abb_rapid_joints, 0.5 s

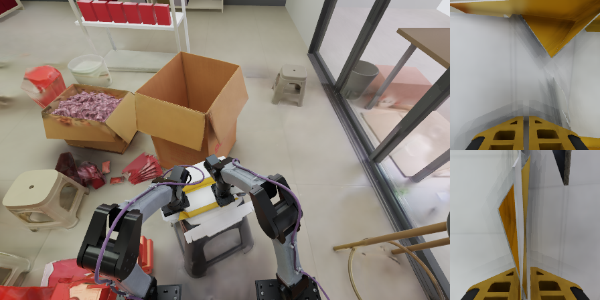R joints 31 119 86 -57 -2 102, 324 -22 527, -3 3 -100, -94 -34 1, 3. L joints -16 96 55 -41 -8 -36, 302 166 530, 18 9 -98, 35 -94 -2, 0. Camera -65 -1 1345, 63 -4 -77, -5 -100 2
T_ROB_R: MoveAbsJ [31.4,119.1,86.2,-57.5,-2.3,101.9], vmax, fine, tool0;
T_ROB_R: g_MoveTo 3.1;
T_ROB_L: MoveAbsJ [-16.5,96.2,55.3,-40.6,-8.1,-36.1], vmax, fine, tool0;
T_ROB_L: g_MoveTo 0.0;

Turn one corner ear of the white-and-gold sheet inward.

T_ROB_R: MoveAbsJ [31.4,119.1,86.2,-57.5,-2.3,101.5], vmax, fine, tool0;
T_ROB_R: g_MoveTo 0.0;
T_ROB_L: MoveAbsJ [-16.5,98.0,57.4,-39.8,-7.7,-36.2], vmax, fine, tool0;
